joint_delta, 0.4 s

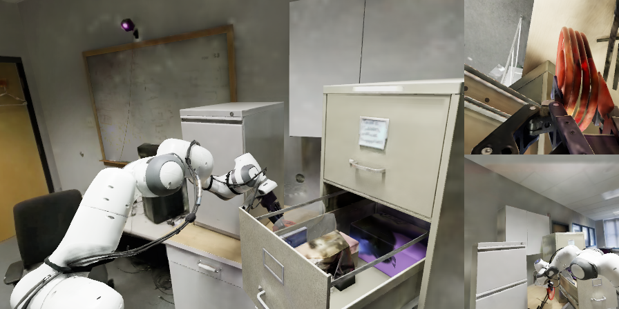R joints 11 41 -22 -82 -20 128 82, 746 -176 206, 9 -51 -86, 97 24 -4, 31. Camera -168 -547 789, 80 54 -26, 54 -84 -5

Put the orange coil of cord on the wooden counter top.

R472592513553527533520469
